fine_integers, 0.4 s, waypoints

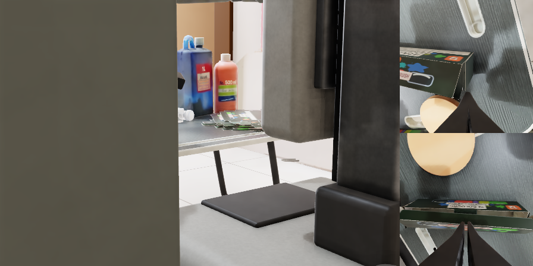R 484 47 82, 2 18 -98, 95 -31 -4, 3. L 403 94 52, 25 -23 -94, -90 30 -31, 0. Camera -611 626 247, 81 -56 -18, -57 -82 0
48382,4728,8159,-24308,-17586,-1860,316,40322,9392,5200,-17433,24780,-5195,0

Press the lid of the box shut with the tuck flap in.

48340,4798,7495,-24334,-17629,-1742,460,40321,9392,5200,-17430,24772,-5205,0
